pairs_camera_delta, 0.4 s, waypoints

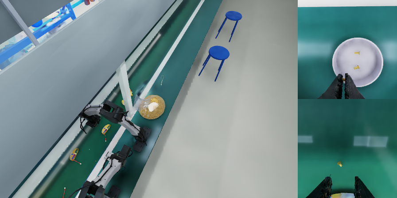R -428 209 1188, 1 53 85, 45 -76 47, 26. L -229 458 1027, -32 42 85, 46 -72 53, 6. Camera 1147, 0 -54 -84

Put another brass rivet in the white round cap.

R: position x=+1 y=+2 z=-3 rotation rx=-0.8 ry=+0.3 rz=-0.5 grip=+1 | L: position x=-2 y=-15 z=-3 rotation rx=+3.0 ry=-1.8 rz=+0.2 grip=-6
